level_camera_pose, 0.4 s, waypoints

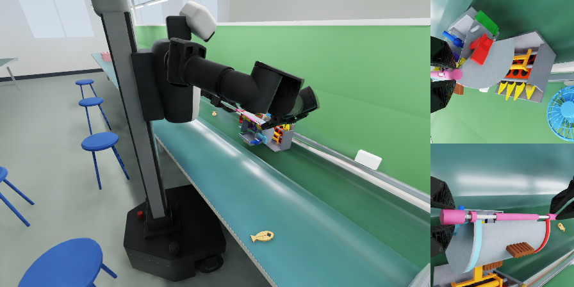R 253 454 910, -31 69 65, 90 0 43, 19. L 128 445 1155, 86 35 -38, 44 -88 19, 15. Camera 647, 0 51 86, 100 0 0
R563614478469569565590500543019 L532611539586535462544412519015

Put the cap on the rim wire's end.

R562613479469569565590500543007 L532611539586535462544412519012
